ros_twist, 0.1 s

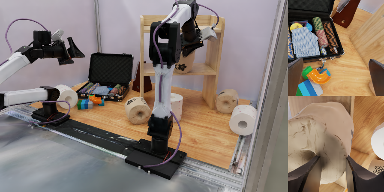R 384 -251 327, 62 -1 -78, -71 -44 -55, 34. L 190 271 280, 99 -10 -14, -3 -89 46, 91. Camera -668 -616 553, 80 45 -38, 49 -87 0

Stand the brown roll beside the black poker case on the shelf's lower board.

right_twist: {linear: {x: 0.000, y: -0.009, z: -0.004}, angular: {x: -0.05, y: -0.01, z: -0.04}}
right_gripper: {position: 0.000}
left_twist: {linear: {x: 0.000, y: 0.000, z: 0.000}, angular: {x: 0.00, y: 0.00, z: 0.00}}
left_gripper: {position: 0.091}
